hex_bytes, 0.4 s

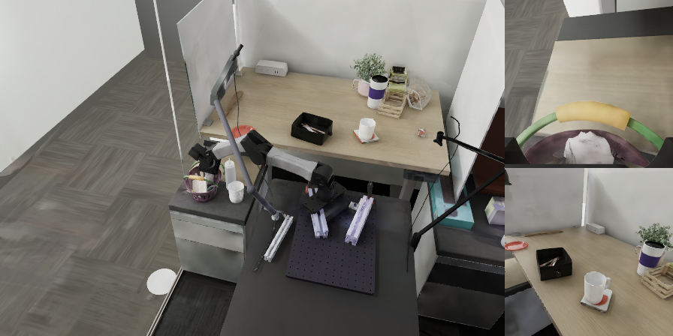R -237 1285 1455, -4 68 73, 97 21 -14, 45. Camera 1354, -1 66 76, 100 1 0

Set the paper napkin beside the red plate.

91D774700830820828FFF
